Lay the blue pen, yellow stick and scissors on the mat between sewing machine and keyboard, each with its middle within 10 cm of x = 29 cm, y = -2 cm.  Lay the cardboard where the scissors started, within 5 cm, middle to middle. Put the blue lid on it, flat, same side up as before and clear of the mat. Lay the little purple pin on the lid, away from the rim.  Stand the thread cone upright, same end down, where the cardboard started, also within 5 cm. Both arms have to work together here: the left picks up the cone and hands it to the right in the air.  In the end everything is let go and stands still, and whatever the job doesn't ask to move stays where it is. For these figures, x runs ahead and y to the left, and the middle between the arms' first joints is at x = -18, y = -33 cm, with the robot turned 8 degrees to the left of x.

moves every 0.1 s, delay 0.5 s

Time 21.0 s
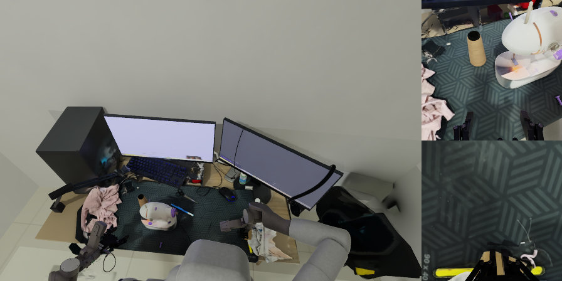C547 R552792345493600499490500600008e616688306 L400761339537559572589499455071e411719216

R498501495
R498501496
R498501496
R498501496
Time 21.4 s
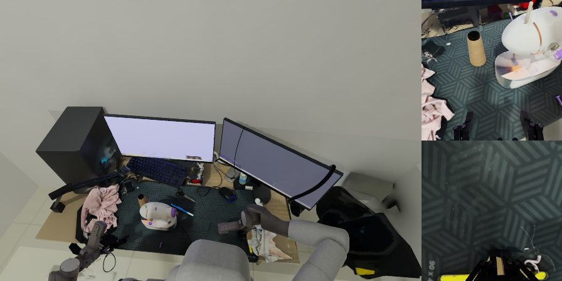C547 R549792343493600500491499600007e615688306 L400761339537559572589499455071e411719216

R498501496
R498501496
R502492498499501500500
R507484501499503500500
R518486510500507500500
R527493518501511500500
R525500515501510500500
R517503511500507500500
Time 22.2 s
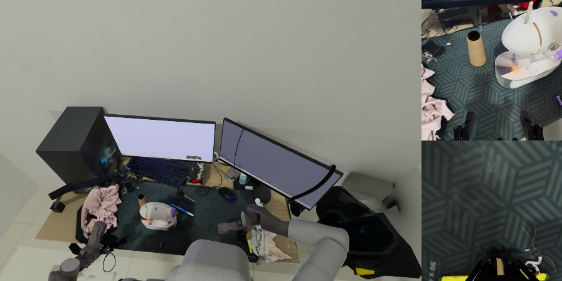C547 R549792342493600500491500600007e616688306 L400761339537559572589499455071e411719216

R509506505500503501500
R505508502
R502505500
R502503500
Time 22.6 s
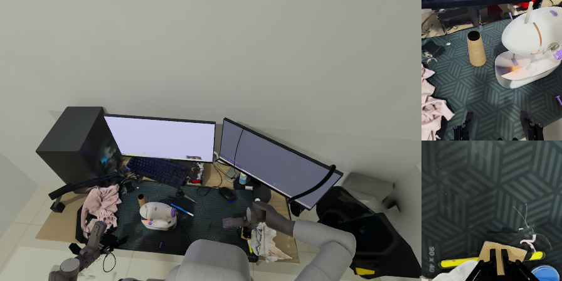C547 R557789346494600500501500600008e618687303 L400761339537559572589499455071e411719216

R502502500
R502502500
R502502500
R502502500
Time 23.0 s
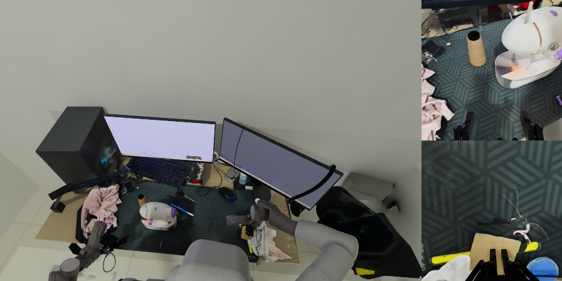C547 R560791348493600500505500600008e619687301 L400761339537559572589499455071e411719216

R502502500
R502502500
R499502496
R496502491
R494502488
R492502485
R491502483
R491502482
R494503486
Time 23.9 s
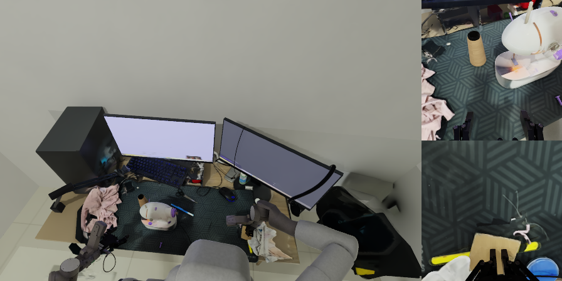C547 R560791348493600501505499600007e619688301 L400761339537559572589499455071e411719216

R497503490
R499503492
R499502493
R499502493
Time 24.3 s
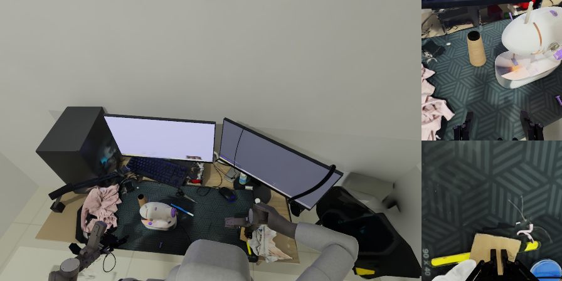C547 R558791345493600503506498600006e620688301 L400761339537559572589499455071e411719216

R499502493
R499502493
R499502493
R498502485
R496502478
R495503473
R495503472
R491503474497500500500
R487504476
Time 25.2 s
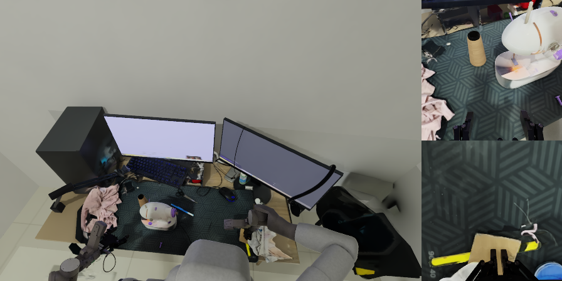C547 R557791343493600502505498600006e620688300 L400761339537559572589499455071e411719216

R479503485497499501500
R473503492497499501500
R471503499
R471502502
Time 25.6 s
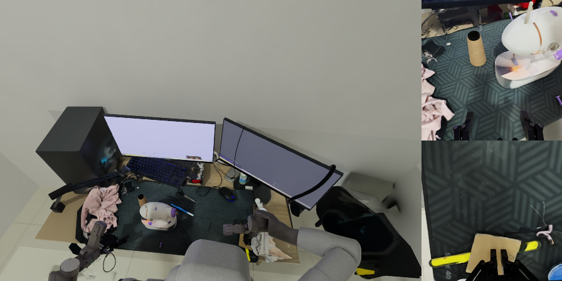C547 R555791337493600503506497600006e621689298 L400761339537559572589499455071e411719216

R471502503
R470502505
R469502506
R469502507
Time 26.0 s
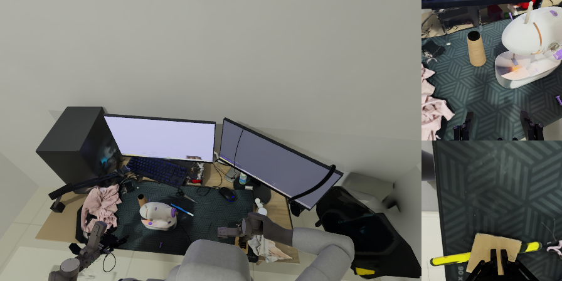C547 R548791334494600501506499600006e618692302 L400761339537559572589499455071e411719216

R469502508e474502521
R469502508e472500520
R470502509
R470502511
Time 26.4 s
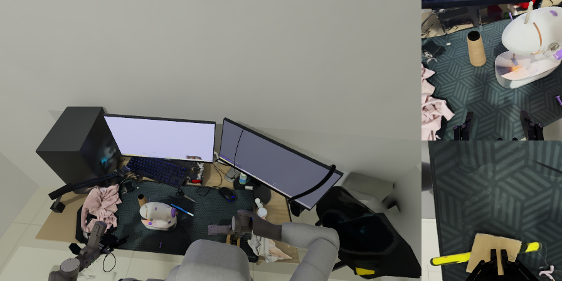C547 R536791336494600501506499600006e610696309 L400761339537559572589499455071e411719216

R469502512
R500500500
R500500500500500500500
R504501498
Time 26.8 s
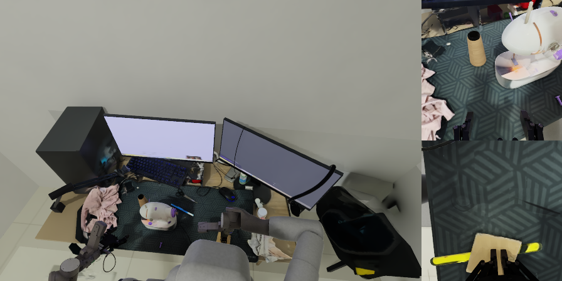C547 R524791339493600500506501600006e600698317 L400761339537559572589499455071e411719216

R498500501
hold
hold
R495500503
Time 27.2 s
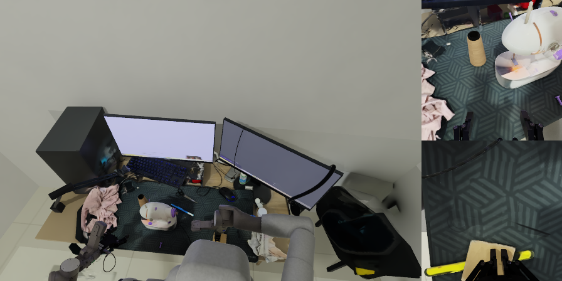C547 R518791341493600500505500600007e594699320 L400761339537559572589499455071e411719216

R489499507
R486499509
R486499509
R486498509e485490509
R486498509e485487509
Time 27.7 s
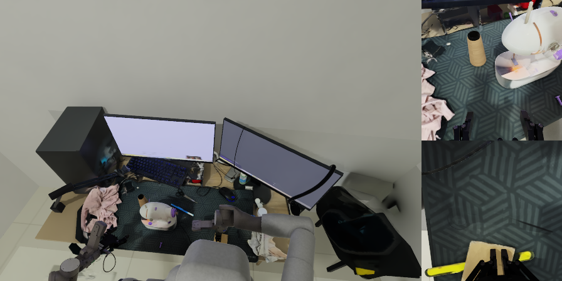C547 R518791341494600499506501600007e594699320 L400761339537559572589499455071e411719216

R488497513
R487498512
R487498509501500501500
R488498508
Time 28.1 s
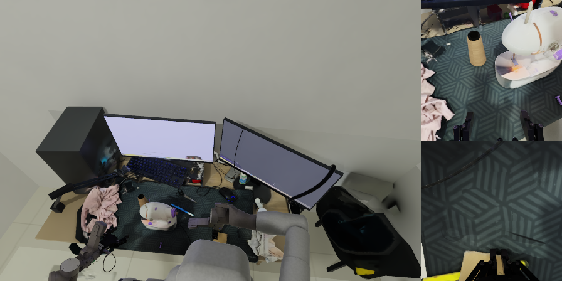C547 R513792344494600499506502600008e589699322 L400761339537559572589499455071e411719216

R492498505e491490505
R496499501e495490503
R501498504
R500498502
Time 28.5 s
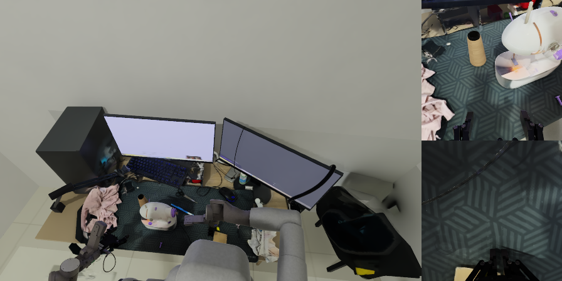C547 R508792348494600499506501600008e583696325 L400761339537559572589499455071e411719216

R499498501
R499498501
hold
hold
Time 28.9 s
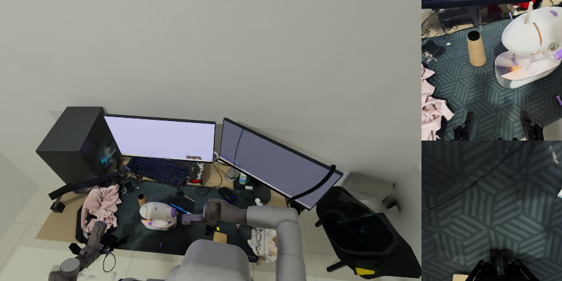C547 R505792349493600500506501600008e580694326 L400761339537559572589499455071e411719216

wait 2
R504489497
R509479494
R527483488500504498500
R543492481499507496500e534493488
R548500476499508495500e535492486
R549501478500508494500
R541502481499507495500
